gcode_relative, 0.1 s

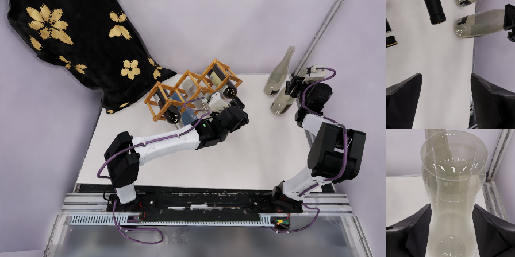R 495 -422 209, 100 -4 -7, -4 -100 -2, 53. L 298 -144 218, 79 -40 -45, 5 -70 71, 59. Camera -111 13 854, 49 3 -87, 1 -100 -3

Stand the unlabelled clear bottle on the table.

T1 G91 G1 X-0.5 Y-0.1 Z1.0 A0.0 B-0.1 C0.1 S11.8
T2 G91 G1 X8.2 Y-4.7 Z-8.0 A-1.6 B1.2 C2.6 S59.5
